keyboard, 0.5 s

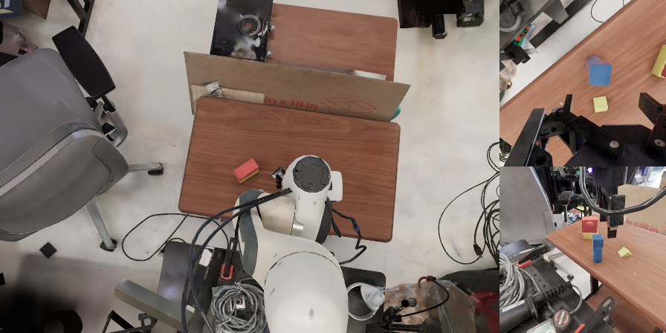R 114 1127 160, 0 100 2, -71 -2 71, 88. Camera 1239, 0 98 21, 100 0 0

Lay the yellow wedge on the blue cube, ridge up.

> d22 f39 w31 q5
